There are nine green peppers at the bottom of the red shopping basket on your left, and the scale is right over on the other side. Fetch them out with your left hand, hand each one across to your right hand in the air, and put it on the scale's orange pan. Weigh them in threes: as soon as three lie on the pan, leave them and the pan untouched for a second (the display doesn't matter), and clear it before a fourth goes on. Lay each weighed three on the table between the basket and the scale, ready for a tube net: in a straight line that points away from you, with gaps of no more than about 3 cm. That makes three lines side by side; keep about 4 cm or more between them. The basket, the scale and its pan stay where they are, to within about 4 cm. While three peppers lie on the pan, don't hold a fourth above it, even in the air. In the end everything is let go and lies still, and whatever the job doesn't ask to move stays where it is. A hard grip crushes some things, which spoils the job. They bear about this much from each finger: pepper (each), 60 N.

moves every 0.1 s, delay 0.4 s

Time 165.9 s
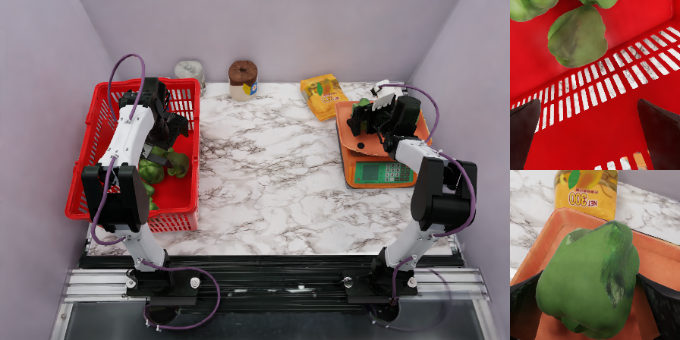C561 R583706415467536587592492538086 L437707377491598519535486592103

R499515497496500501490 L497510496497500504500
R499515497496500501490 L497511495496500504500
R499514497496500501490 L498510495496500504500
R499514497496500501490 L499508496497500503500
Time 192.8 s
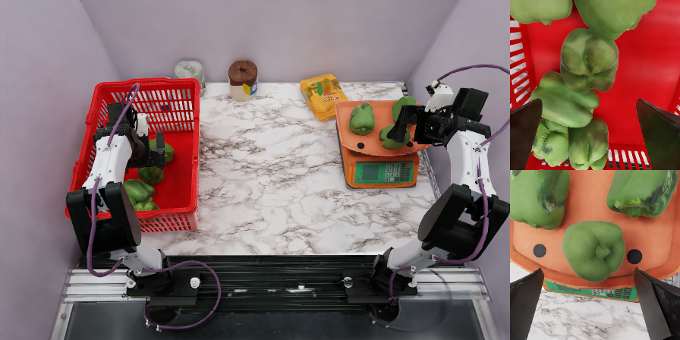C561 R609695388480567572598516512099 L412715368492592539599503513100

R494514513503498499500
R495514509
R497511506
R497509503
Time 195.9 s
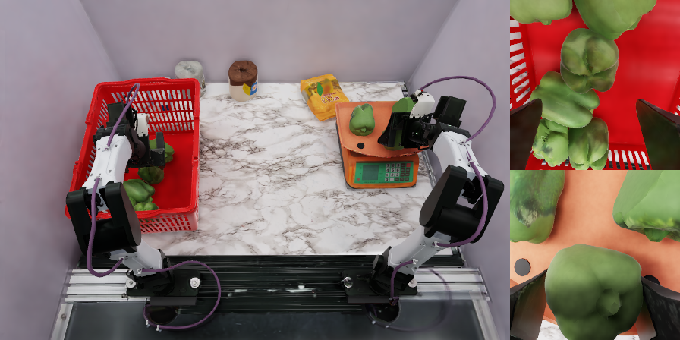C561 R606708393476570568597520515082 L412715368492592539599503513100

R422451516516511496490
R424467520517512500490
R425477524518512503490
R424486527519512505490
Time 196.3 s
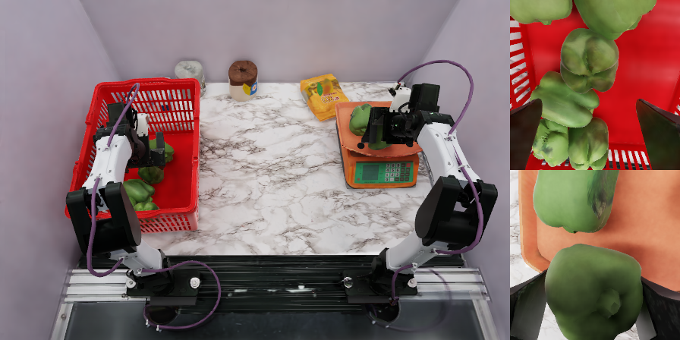C561 R587701389482578559598515511082 L412715368492592539599503513100

R421492530519512507490
R420494530519511508490
R418492531519511508490
R416488531520511509490
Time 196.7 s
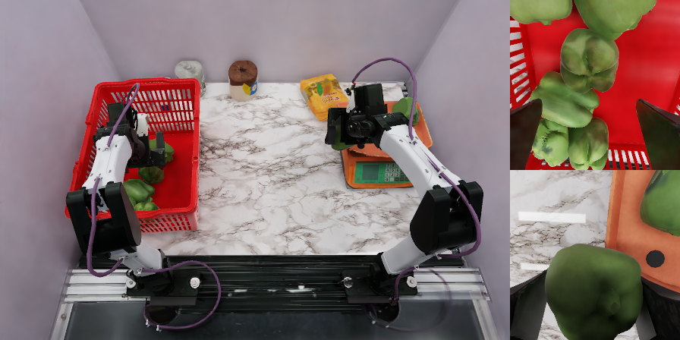C561 R559702387486579560599510511082 L412715368492592539599503513100

R413483534520511509490
R409476537522511511490
R408473538522511511490
R408477536521510512490
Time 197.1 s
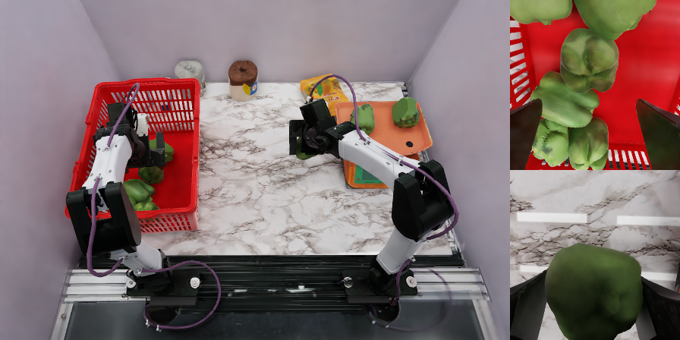C561 R534715386490580560599506509082 L412715368492592539599503513100

R408481534520509512490
R416488532518508511490
R424492530517507511490
R444489528515506511490
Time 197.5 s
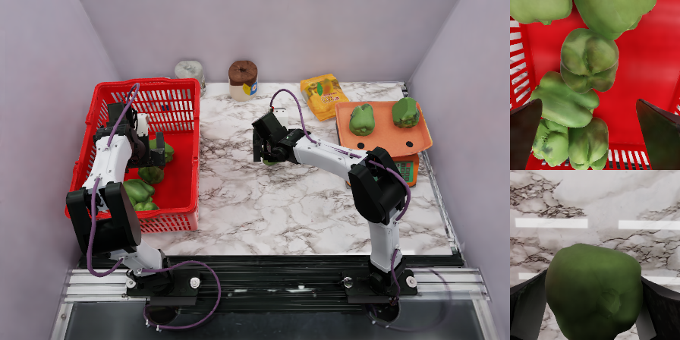C561 R508725388492577564600503508082 L412715368492592539599503513100

R461484526514506511490
R476481524511505511490
R484484522510504510490
R487484519508504509490
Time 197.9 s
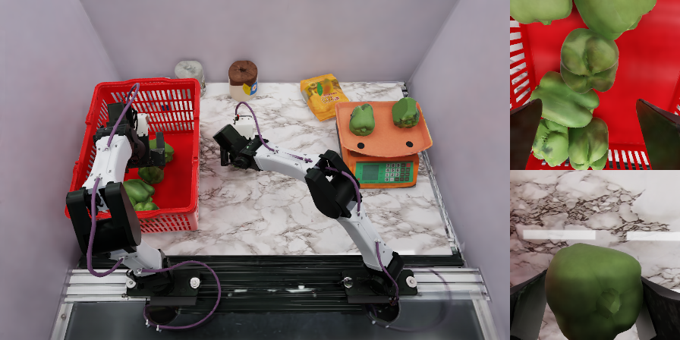C561 R483736391492572569600504507082 L412715368492592539599503513100

R488484517507503509490
R489484516507503508490
R489484516507503508490
R489483516507503508490
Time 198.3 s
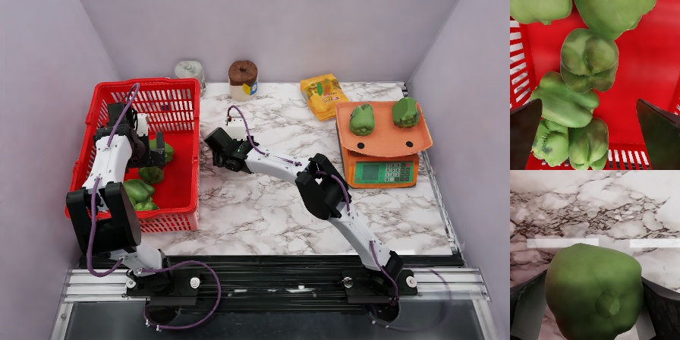C561 R478737393492569572600506506081 L412715368492592539599503513100

R490483516507503508490
R490483515507503508490
R490483515506502508490
R490483515506503508490
R490484514506502507490
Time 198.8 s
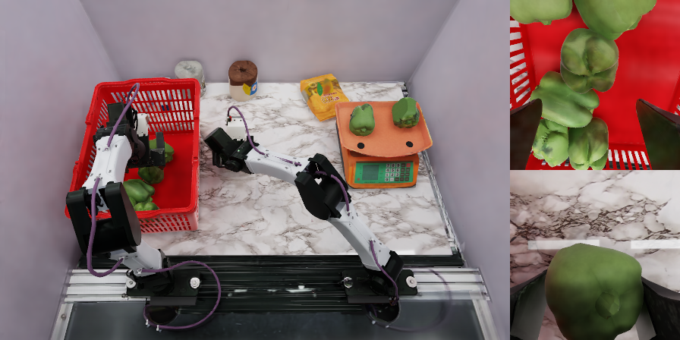C561 R478737393492568573600506505081 L412715368492592539599503513100

R491484512505502507490
R494484509504501505490
R496485507503501504490
R496485505503500503490
R497486505503500503490
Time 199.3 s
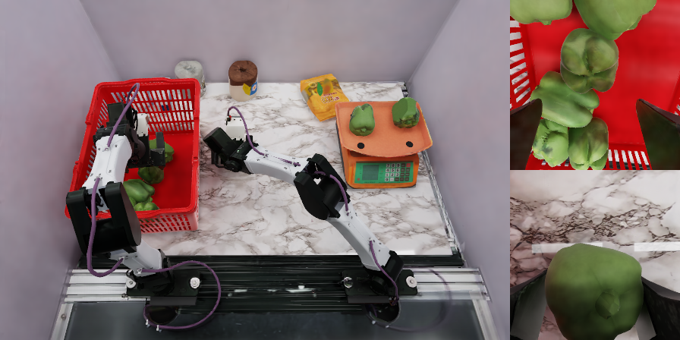C561 R476737395491566574600509504081 L412715368492592539599503513100

R498487504502500502490
R499489502
R499490501
R500492500
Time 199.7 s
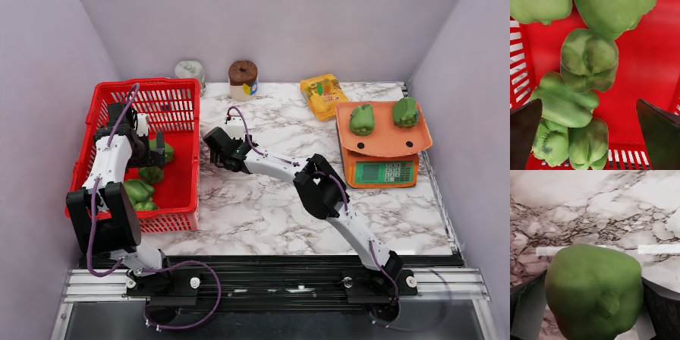C561 R475736396490565575599511504081 L412715368492592539599503513100

R501494499
R501494499
R501494499
R501494499
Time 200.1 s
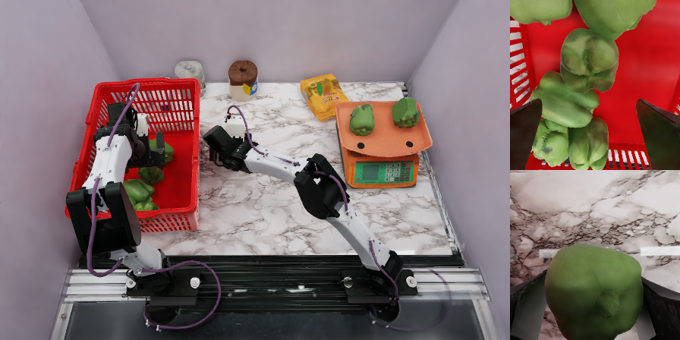C561 R475735397489564576599512504081 L412715368492592539599503513100

R501495499
R501495500
R501498502
R500502505
R500507504
R501510504
R501511503
R500512501
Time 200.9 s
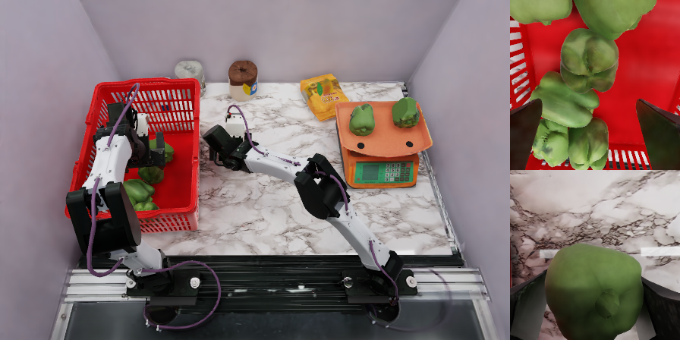C561 R475735397489564576599513504081 L412715368492592539599503513100

R499511501
R499511500
R499511500500499499514
R499511500500499499512
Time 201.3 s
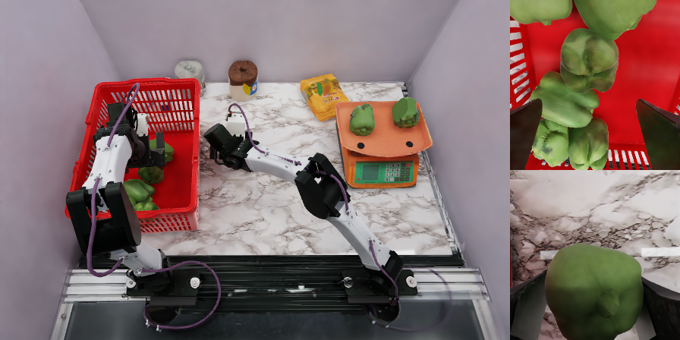C561 R475734398489563577599513503081 L412715368492592539599503513100

R499512500500499499511
R501513499
R503514497498500498500
R504515497497500497500
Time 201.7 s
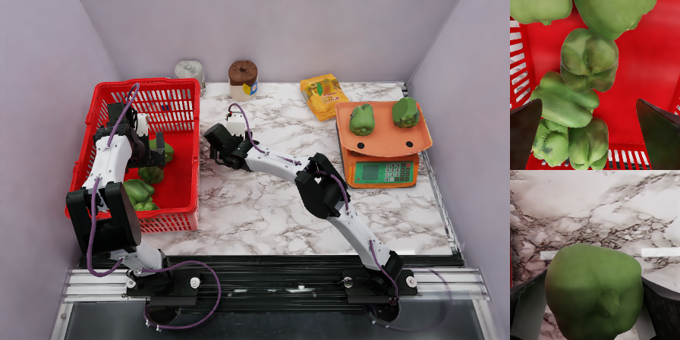C561 R475734398489563577599514503086 L412715368492592539599503513100

R504515496497500497510
R504515496497500497510
R504515496497500497508
R504514497498500497500
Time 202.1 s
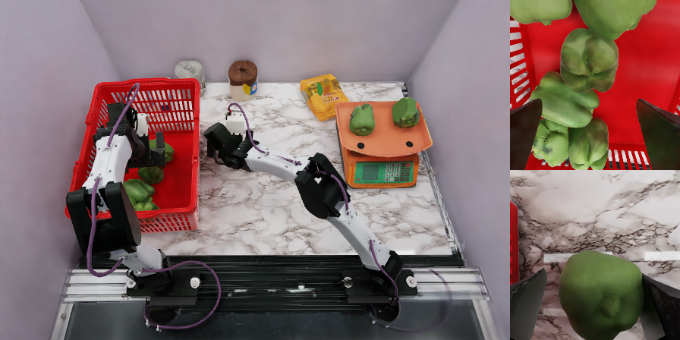C561 R474733399487561578599515504092 L412715368492592539599503513100

R503510497
R502505498
R504494495499500499500
R506486491498501499500
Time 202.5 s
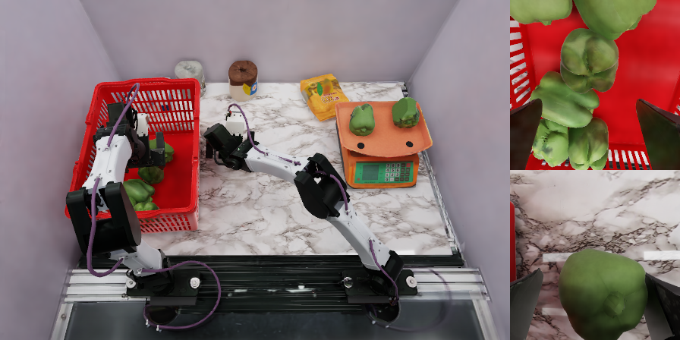C561 R474734399488562578599514504102 L412715368492592539599503513100

R510467481
R513447473498501498500
R510429469500500502500
R499412471503499507500
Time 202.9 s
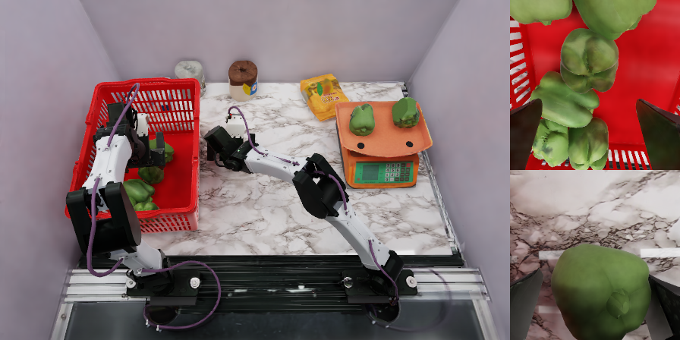C561 R475737398489563577599512504102 L412715368492592539599503513100

R508413477504498516495
R521421482502498522495
R547437487498497526500
R556441495498496532500
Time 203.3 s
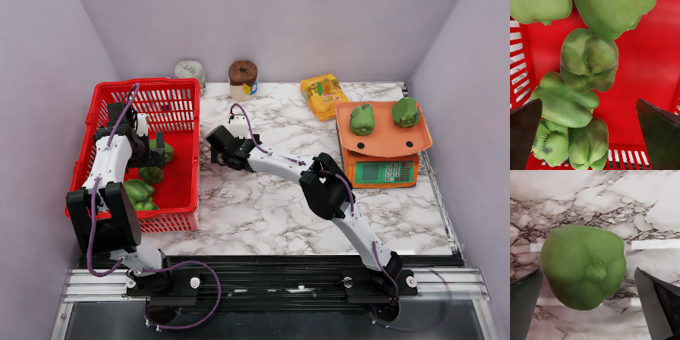C561 R479730392492567574600508504102 L412715368492592539599503513100

R565445501497495534500
R564447500498494535500
R559450498498491536500
R557455494498489535500
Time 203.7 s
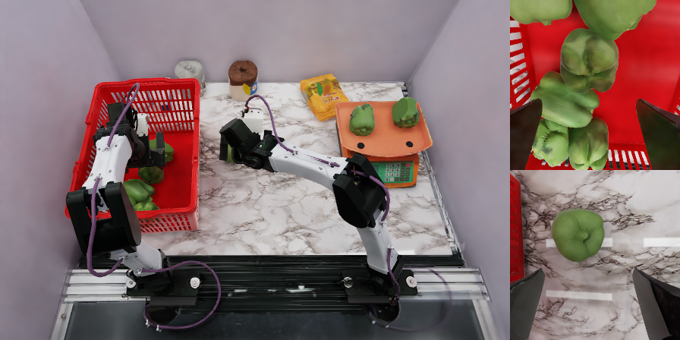C561 R490714384483567572598520505098 L412715368492592539599503513100

R558459493498487533500
R560460493498486531500
R561462493500486528500
R563464492500485525500
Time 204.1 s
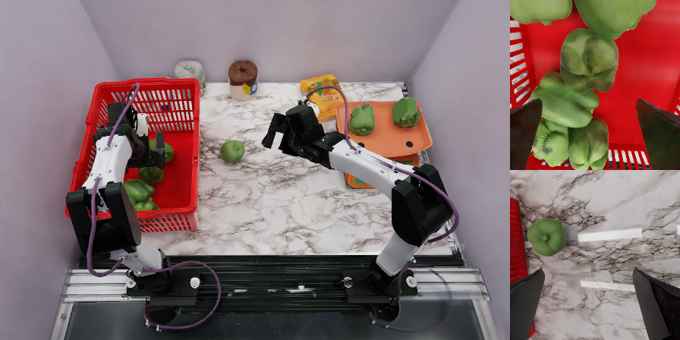C561 R519706385467566568589546498098 L412715368492592539599503513100

R565469491500486520500
R567472491500488516500
R570471501502492506500
R574474510503497498500
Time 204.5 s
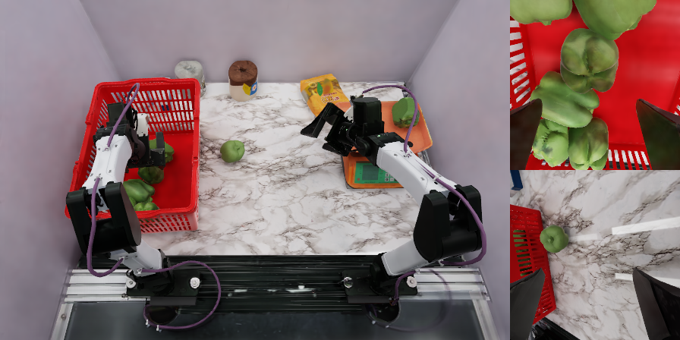C561 R546699388452559565574567494098 L412715368492592539599503513100

R564481514500502481500
R554489515496506467500
R530490515489505454500
R518490517484504446500
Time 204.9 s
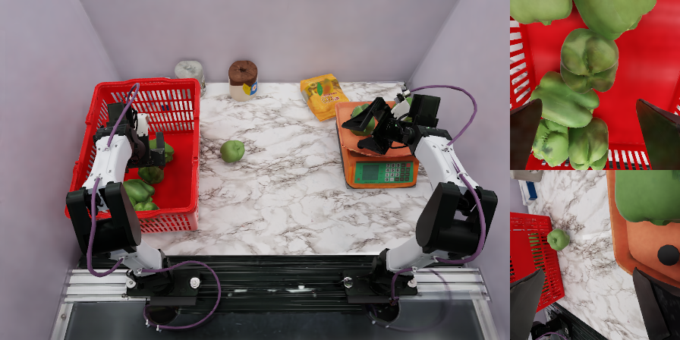C561 R574694390447555564565575489098 L412715368492592539599503513100

R502487523486501455500
R494487525490498467500
R501493513493500481500
R505495502496501490500
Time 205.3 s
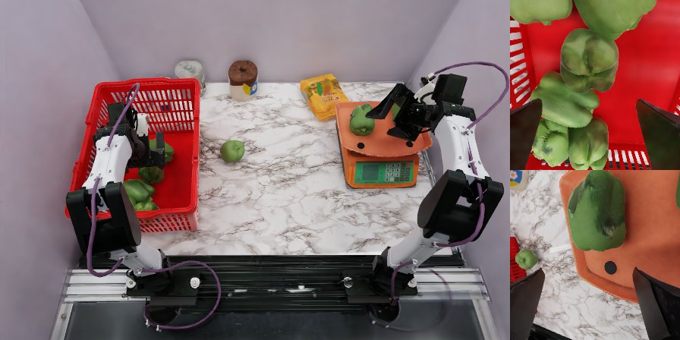C561 R591691396466567566580558483098 L412715368492592539599503513100

R506494494498501495500
R503490496
R500488499
R499487501503499499500
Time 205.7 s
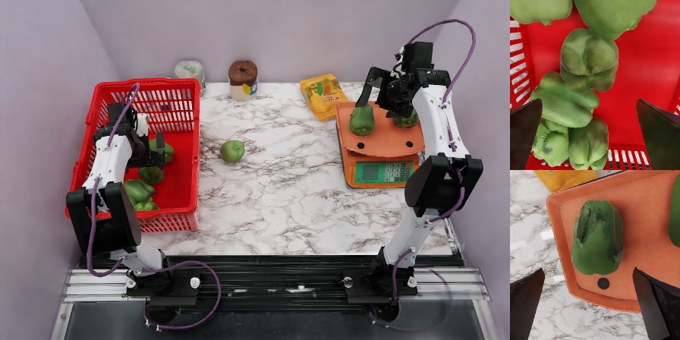C561 R587688406492581557596522482098 L412715368492592539599503513100

R499487502504499499500
R500488502504499500500
R500492501
R499493501
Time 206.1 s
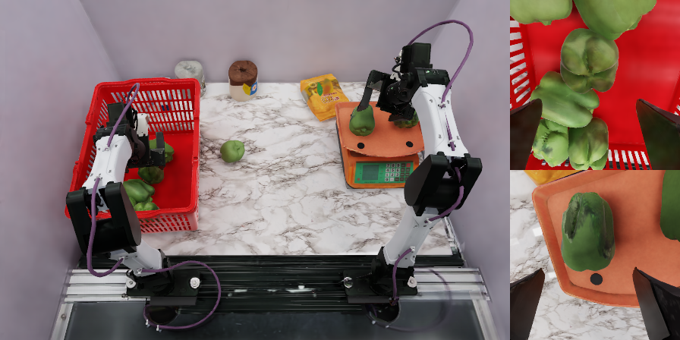C561 R589689404495584554596519480098 L412715368492592539599503513100

R498493501
R498493501
R499493501
R499495501
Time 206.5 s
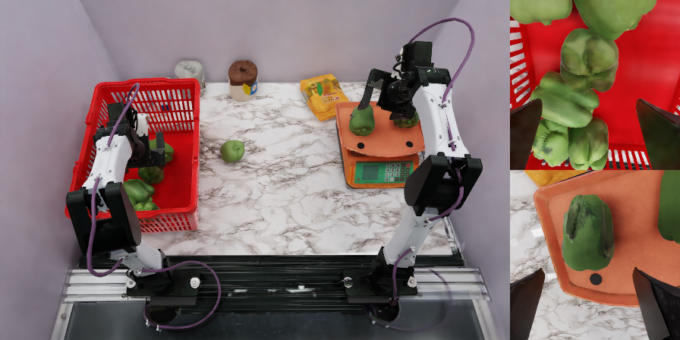C561 R589688405495583555596518481098 L412715368492592539599503513100

R499498502
R499500502
R499501502
hold
hold
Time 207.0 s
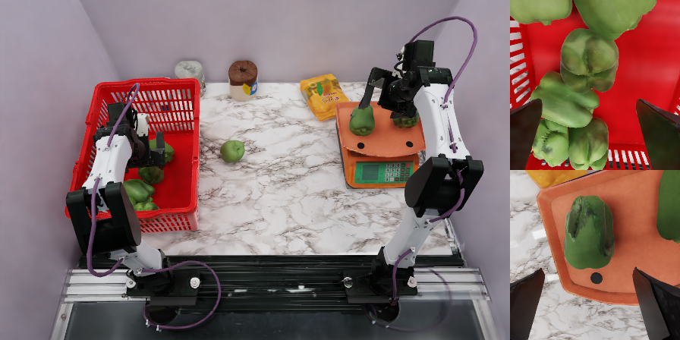C561 R589686404495582557596518481098 L412715368492592539599503513100

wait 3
R500502500
hold
hold
R500509510505503497500
R499515521511505495500
R497534523510506495500
R493546521507505496500
R493545518504503498500
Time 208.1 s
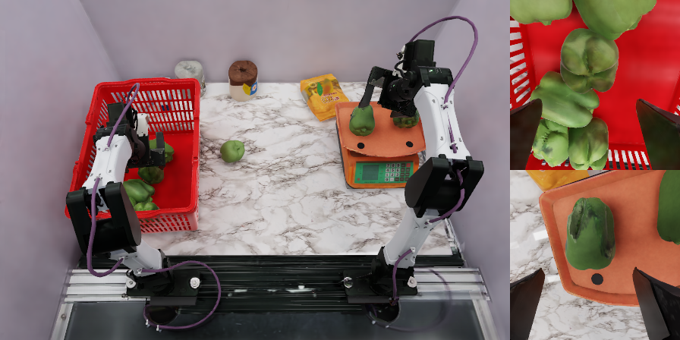C561 R589686405495581558596519482098 L412715368492592539599503513100

R496540514502503499500
R499534512
R499536508498503499500
R498536504495502499500
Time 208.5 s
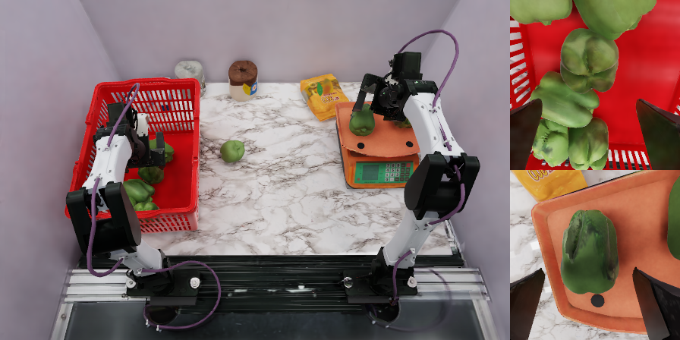C561 R587696409498578562597517481098 L412715368492592539599503513100

R498534500494502499500
R498528498495502499500
R498523496495502499500
R499520496495502499500
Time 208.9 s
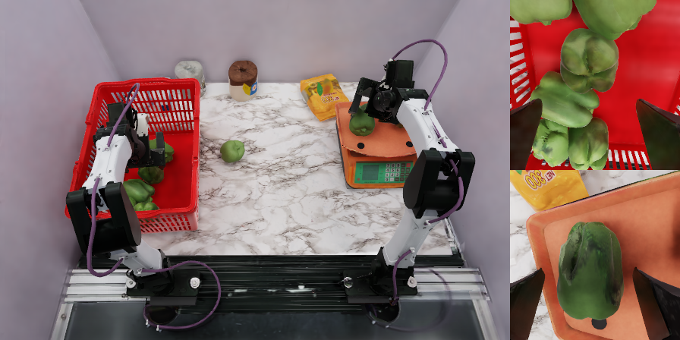C561 R587702413499576565597518481098 L412715368492592539599503513100

R499520495495502499500
R499520495495502499500
R499520495495502499500
R499518495495502499500
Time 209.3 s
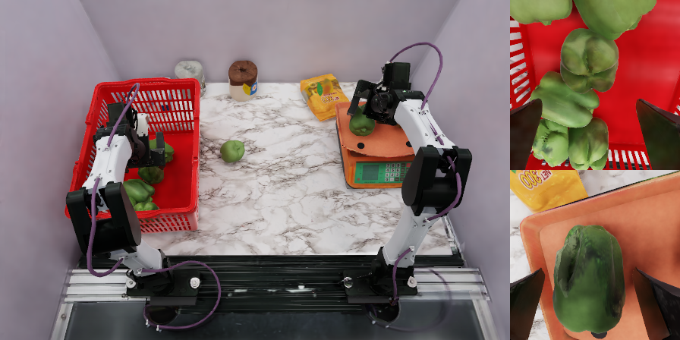C561 R586705414499576565597518481098 L412715368492592539599503513100

R499514496496501499500
R500506498
hold
hold
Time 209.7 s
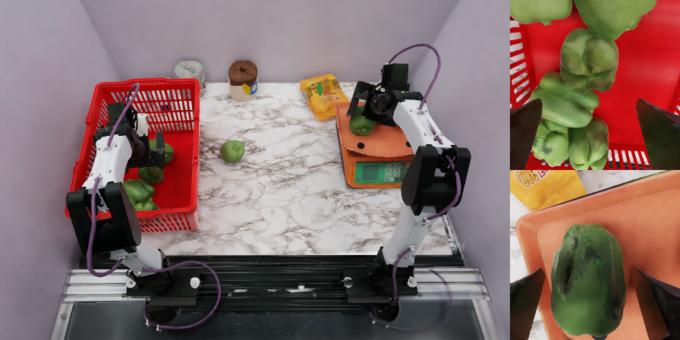C561 R586707413500577563597517480098 L412715368492592539599503513100

hold
hold
hold
R500499499500500500460
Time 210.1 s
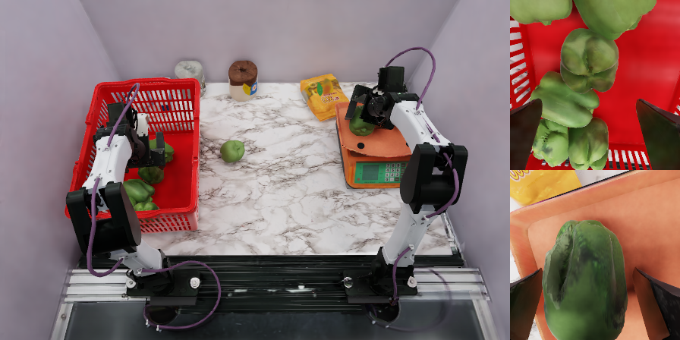C561 R586710413501579561597515479098 L412715368492592539599503513100

R500499499500500500460
R500499499500500500460
R501499499500500500460
R501499499500500500460
R501499499500500500460
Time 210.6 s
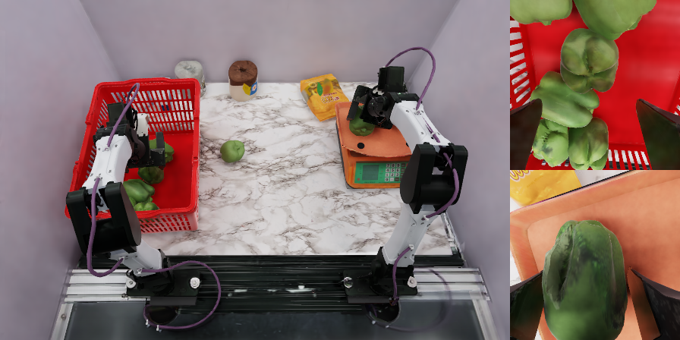C561 R586710413501579561597515479081 L412715368492592539599503513100

hold
hold
R500493495498500500490
R500487490495500500490
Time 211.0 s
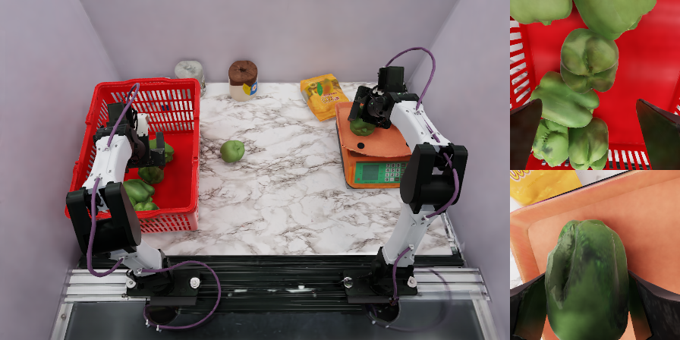C561 R586710413501579561596516479076 L412715368492592539599503513100

R500468489495501500490
R500450490495501500490
R485438493501502501490
R469437494505502502490
R443459483504500502490
R425470475503498503490
R417480472505497503490
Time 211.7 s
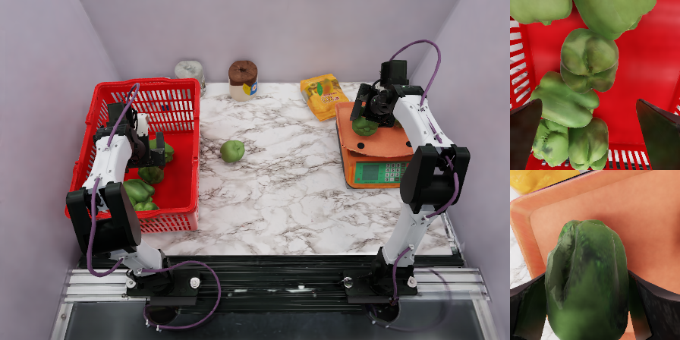C561 R586703410501582557596514477076 L412715368492592539599503513100

R419491471505497503490
R424506471504498502490
R426512476506499502490
R425514479508500502490
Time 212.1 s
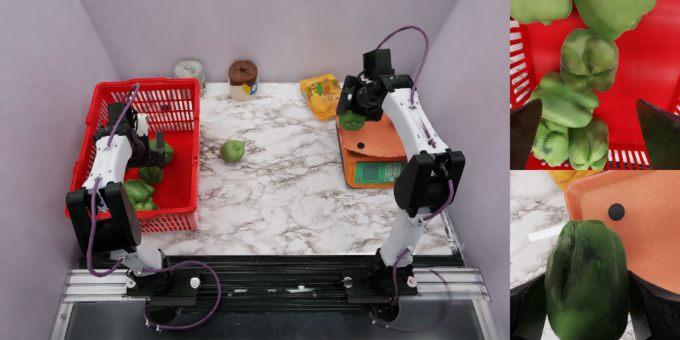C561 R568694405498582557597515481076 L412715368492592539599503513100

R424512480509500503490
R423509482510501504490
R422512483510501504490
R422520483508502503490
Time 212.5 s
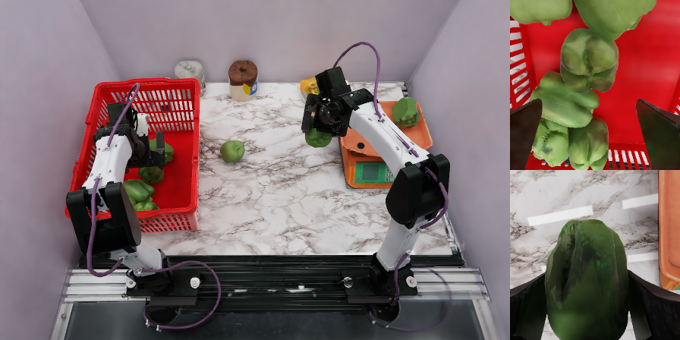C561 R542701392494585553599513490076 L412715368492592539599503513100

R421528481506502502490
R420530482506502502490
R417523485508502504490
R421520492510502506490
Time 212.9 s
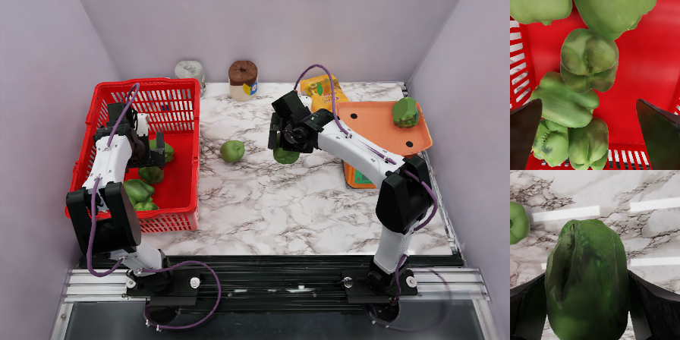C561 R518706381490582556599514497076 L412715368492592539599503513100

R427522495510501507490
R449522502508502506490
R466520507507502505490
R481511512506503504490
